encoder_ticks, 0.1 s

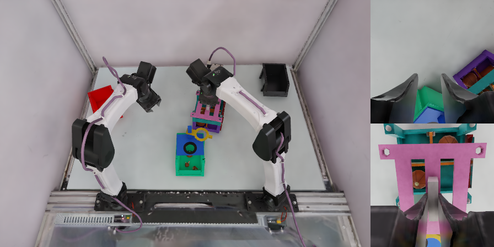R joints 40 116 116 -70 24 48, 372 -61 197, 51 -12 -85, -22 -98 1, 12. L joints -18 101 87 -54 -10 -59, 378 178 160, 41 4 -91, 62 -74 25, 29. Camera -174 13 968, 50 3 -87, 1 -100 -3
2499,3367,3366,1256,2324,2592,12,1841,3199,3043,1431,1933,1379,29

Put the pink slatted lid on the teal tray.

2478,3395,3406,1259,2308,2559,0,1841,3199,3043,1431,1933,1379,30
